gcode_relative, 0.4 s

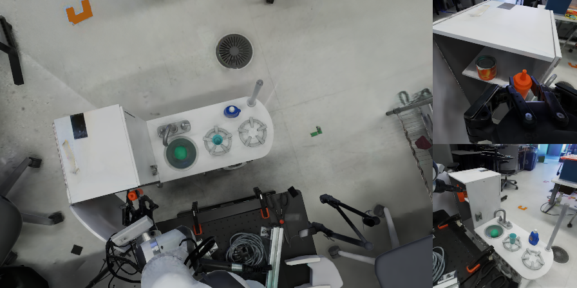R 450 348 331, 83 28 -48, 36 -93 8, 35. Camera 497 21 1503, 7 -1 -100, -19 -98 -1

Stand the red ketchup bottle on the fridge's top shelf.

G91 G1 X1.6 Y1.3 Z0.2 A-0.2 B-0.2 C0.3 S0.0
